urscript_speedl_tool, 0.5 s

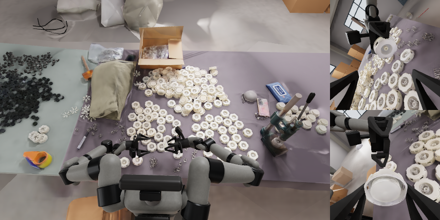R 10 1069 458, -97 24 -7, 8 56 82, 61. L -98 1066 462, 99 9 4, -5 79 -61, 87. Camera 1203, 0 83 56, 100 0 0

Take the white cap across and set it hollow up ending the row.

speedl(in_tool([0.013, -0.008, 0.033, 0.20, 0.34, 0.06]), a=5) # right
rq_move(115) # right
speedl(in_tool([0.004, -0.006, 0.079, 0.07, 0.08, 0.02]), a=5) # left
rq_move(3) # left
